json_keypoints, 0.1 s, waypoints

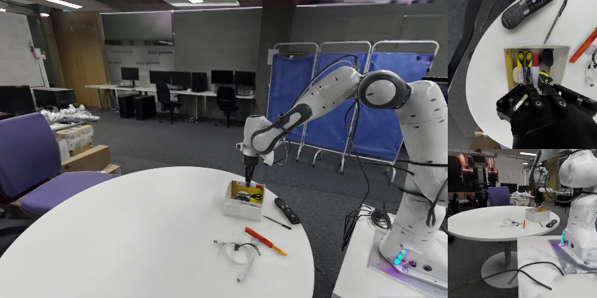R 621 81 134, 1 1 -100, -43 90 0, 18. Camera 147 882 681, 58 -73 -37, -77 -63 4
{"arm": {"points": [619.5, 79.8, 253.7, 628.8, 63.5, 133.6, 612.2, 98.0, 133.7]}}

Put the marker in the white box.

{"arm": {"points": [641.6, 70.1, 218.4, 645.9, 60.8, 98.5, 636.7, 78.6, 98.4]}}
